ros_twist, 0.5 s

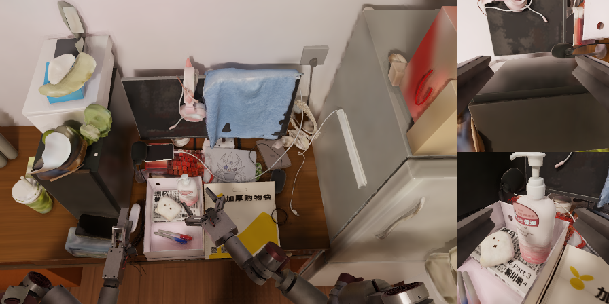R 462 62 171, 81 52 -26, 54 -84 -1, 81. L 373 259 260, 99 -11 -5, -4 8 -100, 82. Camera -24 -15 1322, 49 -3 -87, -4 -100 1

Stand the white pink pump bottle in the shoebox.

finished: true
